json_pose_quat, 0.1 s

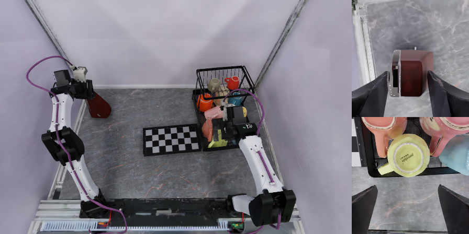R 304 -276 180, 52 1 -85, 10 -99 4, 87. L 559 437 181, 73 -9 -68, -12 -99 1, 53. Camera -94 -40 981, 53 0 -85, 0 -100 0
{"right": {"position": [0.304, -0.276, 0.180], "rotation": [0.008, 0.961, 0.052, 0.273], "gripper": 0.087}, "left": {"position": [0.559, 0.437, 0.181], "rotation": [0.027, 0.915, -0.052, 0.399], "gripper": 0.053}}

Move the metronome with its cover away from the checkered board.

{"left": {"position": [0.558, 0.439, 0.189], "rotation": [0.026, 0.911, -0.052, 0.408], "gripper": 0.036}}
